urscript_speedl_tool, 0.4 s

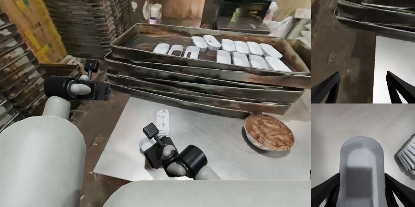R -17 561 300, -44 73 52, 76 0 66, 58. L -228 417 488, 7 67 74, 99 0 -10, 64. Base. Camera 606, -1 71 71, 100 1 0

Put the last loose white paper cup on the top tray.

speedl(in_tool([0.173, 0.074, -0.079, -0.08, 0.15, 0.05]), a=5) # right
rq_move(92) # right
speedl(in_tool([0.000, 0.000, 0.000, 0.00, 0.00, 0.00]), a=5) # left
rq_move(72) # left
set_base([0.000, 0.000, 0.000])
